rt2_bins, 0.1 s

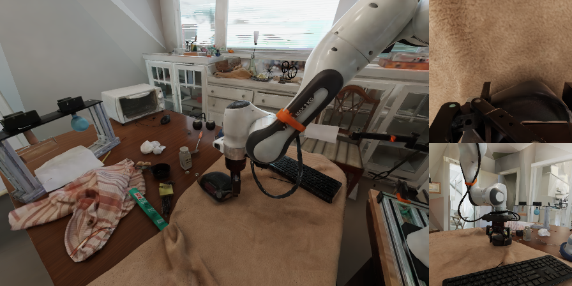R 591 70 30, -1 -2 -100, -51 86 -1, 82. Camera 396 524 544, 45 -72 -53, -85 -53 0

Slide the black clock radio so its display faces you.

0 128 128 128 127 128 128 17
